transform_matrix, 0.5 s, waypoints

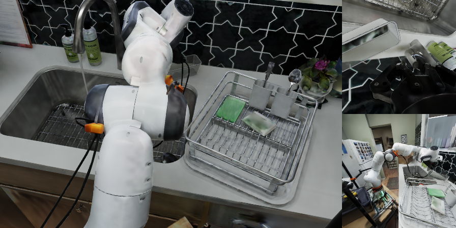R 474 688 137, -8 60 -79, -82 42 40, 38. Camera 1 -210 848, 37 57 -73, 84 -55 0
matrix: -0.573 -0.816 -0.083 0.474 -0.681 0.417 0.602 0.688 -0.456 0.401 -0.794 0.137; gripper: 0.038

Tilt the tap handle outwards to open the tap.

matrix: -0.571 -0.817 -0.086 0.475 -0.683 0.415 0.601 0.686 -0.455 0.401 -0.795 0.140; gripper: 0.039
